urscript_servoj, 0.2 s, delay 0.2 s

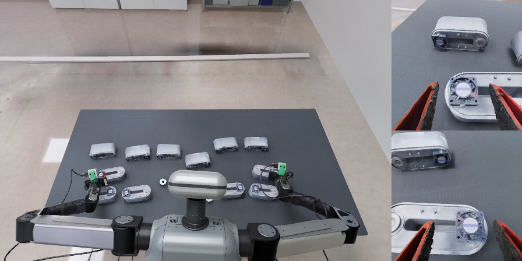R joints 5 100 -53 -91 -55 94, 431 -458 108, 79 -12 -60, -12 -99 4, 57. L joints 10 89 -54 119 53 -121, 349 551 104, 84 24 -49, 26 -97 -3, 57. Camera -129 7 1303, 57 1 -82, 5 -100 2
servoj([0.0821, 1.7458, -0.9307, -1.5842, -0.9526, 1.6486]) # right
rq_move(108) # right
servoj([0.1794, 1.5468, -0.9476, 2.0741, 0.9196, -2.1035]) # left
rq_move(109) # left

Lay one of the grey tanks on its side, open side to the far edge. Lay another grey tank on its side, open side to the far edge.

servoj([0.0733, 1.7239, -0.9036, -1.5830, -0.9654, 1.6505]) # right
rq_move(107) # right
servoj([0.1946, 1.5378, -0.9251, 2.0808, 0.9357, -2.1061]) # left
rq_move(106) # left
